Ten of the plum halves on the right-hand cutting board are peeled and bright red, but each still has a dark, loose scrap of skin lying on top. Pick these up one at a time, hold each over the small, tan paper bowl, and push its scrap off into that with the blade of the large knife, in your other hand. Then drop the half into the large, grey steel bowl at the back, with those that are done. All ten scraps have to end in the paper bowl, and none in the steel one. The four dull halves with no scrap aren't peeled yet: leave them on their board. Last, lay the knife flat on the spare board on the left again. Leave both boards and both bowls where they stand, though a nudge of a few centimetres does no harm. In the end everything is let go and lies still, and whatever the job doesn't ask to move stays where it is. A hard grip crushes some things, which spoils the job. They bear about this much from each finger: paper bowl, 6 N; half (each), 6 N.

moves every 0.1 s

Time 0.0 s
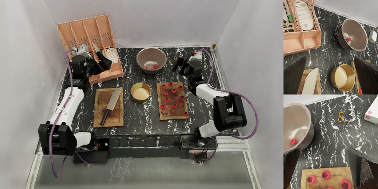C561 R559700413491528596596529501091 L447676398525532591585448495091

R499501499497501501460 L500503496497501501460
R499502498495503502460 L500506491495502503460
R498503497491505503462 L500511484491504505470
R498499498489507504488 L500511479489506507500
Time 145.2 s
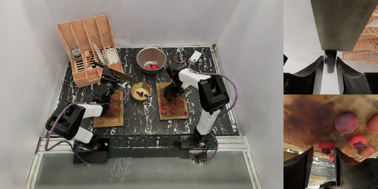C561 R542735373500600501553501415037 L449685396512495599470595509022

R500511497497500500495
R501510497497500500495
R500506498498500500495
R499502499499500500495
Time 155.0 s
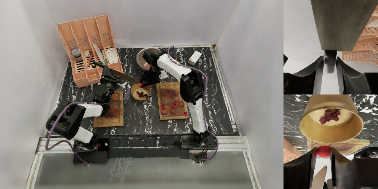C561 R501718387478597492528498404026 L449685396513495599470595509022

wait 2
R510496505502500500500
R520492511505499500500
R523482520512499500500
R523472530519498501500
R515467534524498501500
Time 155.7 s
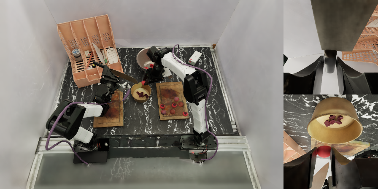C561 R506714391478597500529507404026 L449685396513495599470595509022

R506467533526497500500
R502471535527497499500
R502474538527497499500
R505477544526497499500
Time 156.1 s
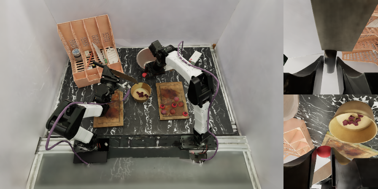C561 R507705399476595522531529409026 L449685396513495599470595509022

R508478548525497499500
R510481545522498499500
R515484549519499499500
R518486551517499500500
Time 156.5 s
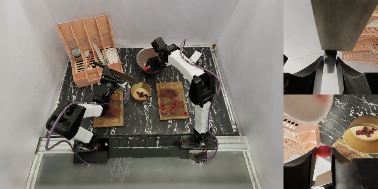C561 R510702409476590536533543416026 L449685396513495599470595509022

R519487552516499500500
R518496556514499500500
R516508556511498499500
R513516552509498499500
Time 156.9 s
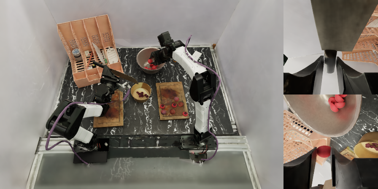C561 R516700422477586546532551420026 L449685396513495599470595509022

R508515539507498499500
R503513531506497500500
R498510527507497501500
R497511527507497502500
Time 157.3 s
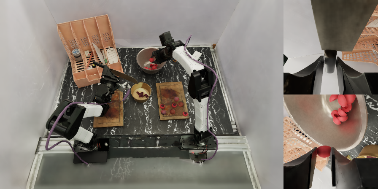C561 R518705428477585548534553422026 L449685396513495599470595509022

R498514526505498502500
R500515523504498502500
R500515521503498501500
R499512519504498502500
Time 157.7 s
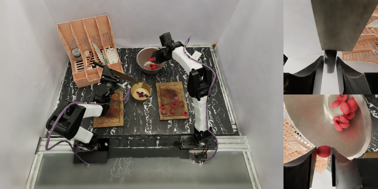C561 R519708432477584549534554423026 L449685396513495599470595509022

R498510519504498502500
R498509519504498502500
R499511517503499501500
R500510514502499501516
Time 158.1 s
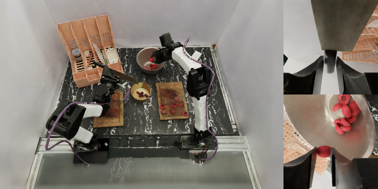C561 R519710433477584550534555424027 L449685396513495599470595509022

R500505512502500501516
R500502512503500501513
R500502512
R499502512
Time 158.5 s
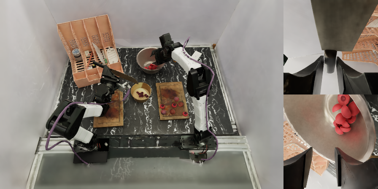C561 R519711433477584550534555424041 L449685396513495599470595509022

R499502511
R499502511
R499502510
R500502508
